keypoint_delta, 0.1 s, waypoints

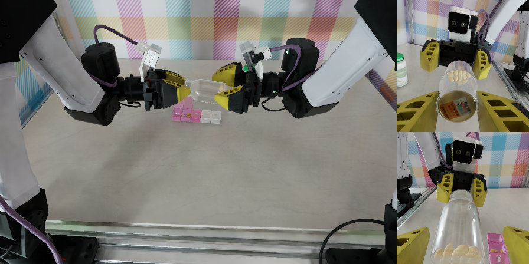R 41 320 485, -100 2 -2, -2 2 100, 77. L -34 315 479, 100 0 3, 3 -21 -98, 37. Camera 479, -1 69 72, 100 1 0

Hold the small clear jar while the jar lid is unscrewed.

R500501500500498496500497505 L500499499500502507500501497
